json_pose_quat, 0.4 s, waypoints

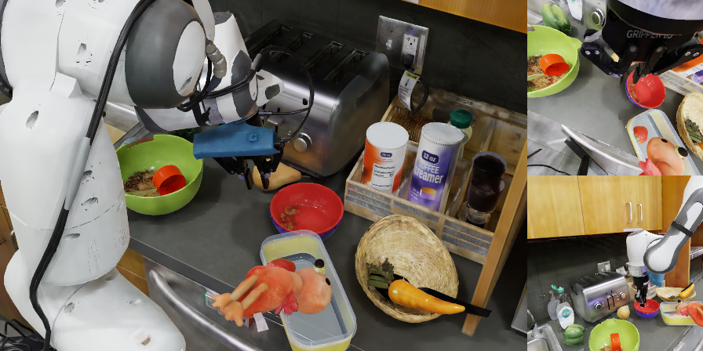R 444 203 120, 14 -15 -98, 61 -77 20, 25. Camera -175 -479 978, 50 54 -68, 73 -68 0
{"arm": {"position": [0.444, 0.203, 0.120], "rotation": [0.094, 0.939, 0.328, 0.044], "gripper": 0.025}}

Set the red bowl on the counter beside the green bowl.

{"arm": {"position": [0.456, 0.192, 0.100], "rotation": [0.097, 0.916, 0.388, 0.039], "gripper": 0.026}}
